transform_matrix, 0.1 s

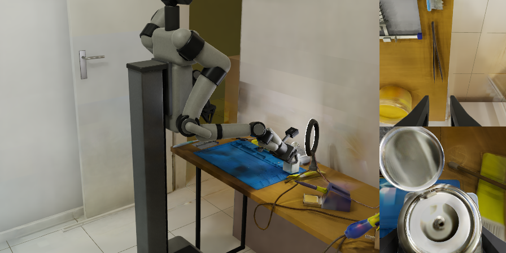R 414 -339 71, 74 -5 -67, -7 -100 0, 52. L 420 217 92, 25 -1 -97, 3 100 0, 18. Base. Camera -982 -1382 837, 59 73 -34, 78 -62 0
right matrix: 0.664 -0.075 0.744 0.414 -0.051 -0.997 -0.055 -0.339 0.746 -0.002 -0.666 0.071; gripper: 0.052
left matrix: -0.968 0.028 0.251 0.420 0.027 1.000 -0.006 0.217 -0.251 0.001 -0.968 0.092; gripper: 0.018
base: 0.000 0.000 0.000

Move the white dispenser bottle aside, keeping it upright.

right matrix: 0.652 -0.063 0.756 0.414 -0.045 -0.998 -0.045 -0.341 0.757 -0.005 -0.653 0.070; gripper: 0.043
left matrix: -0.967 0.028 0.252 0.420 0.027 1.000 -0.007 0.217 -0.252 0.000 -0.968 0.092; gripper: 0.019
